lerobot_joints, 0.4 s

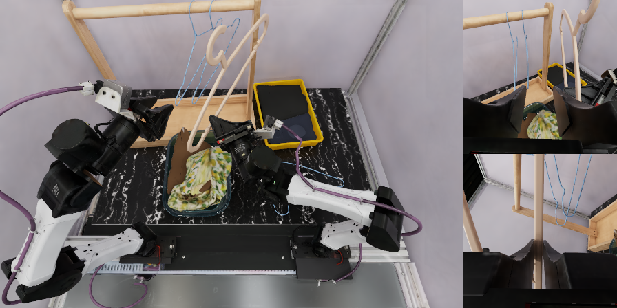R joints 65 77 59 32 43 63, 261 46 416, 91 36 18, 27 -21 -94, 12. L joints -41 53 90 -32 -11 1, 220 162 532, 87 -49 11, -49 -87 0, 42. Camera -167 -8 966, 50 2 -86, 1 -100 -2
{"right_j1.pos": 64.8, "right_j2.pos": 76.7, "right_j3.pos": 59.3, "right_j4.pos": 31.7, "right_j5.pos": 42.8, "right_j6.pos": 63.4, "right_grip.pos": 14, "left_j1.pos": -40.8, "left_j2.pos": 53.0, "left_j3.pos": 90.3, "left_j4.pos": -31.5, "left_j5.pos": -11.3, "left_j6.pos": 0.6, "left_grip.pos": 48}

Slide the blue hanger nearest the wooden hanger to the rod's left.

{"right_j1.pos": 57.5, "right_j2.pos": 62.7, "right_j3.pos": 52.9, "right_j4.pos": 18.0, "right_j5.pos": 22.2, "right_j6.pos": 73.5, "right_grip.pos": 0, "left_j1.pos": -25.1, "left_j2.pos": 50.2, "left_j3.pos": 82.0, "left_j4.pos": -28.8, "left_j5.pos": 3.5, "left_j6.pos": 0.7, "left_grip.pos": 49}
